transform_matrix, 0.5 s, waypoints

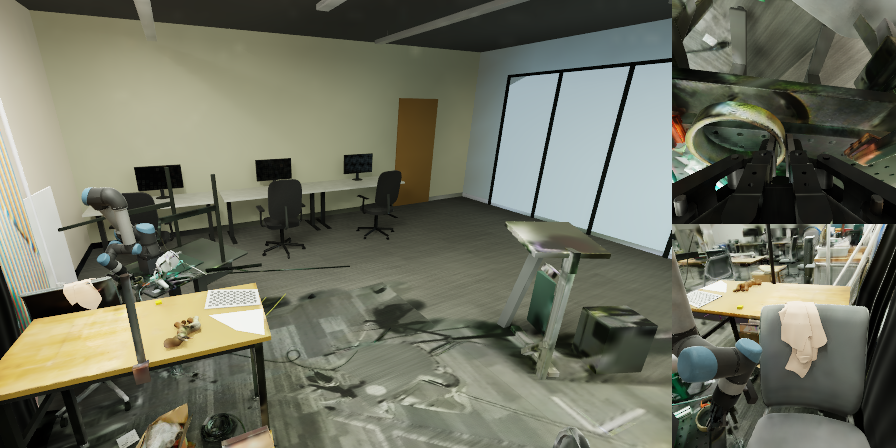R 174 22 -114, -57 -10 -81, 18 -98 0, 8. Camera 1218 2457 1076, -80 -50 -33, -53 85 0
matrix: 0.802 0.176 -0.570 0.174 0.142 -0.984 -0.105 0.022 -0.580 0.003 -0.815 -0.114; gripper: 0.008

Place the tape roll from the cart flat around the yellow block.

matrix: 0.886 0.023 -0.462 0.178 0.011 -1.000 -0.027 0.108 -0.463 0.019 -0.886 0.033; gripper: 0.000
